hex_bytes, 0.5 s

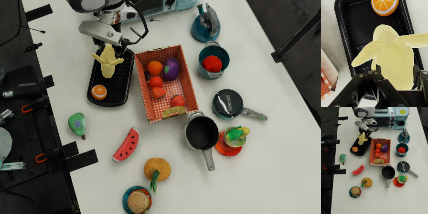R -187 888 481, -15 93 -32, -93 -2 37, 50. Camera 963, 0 95 30, 100 0 0

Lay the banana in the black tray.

7E0800869800800800D03
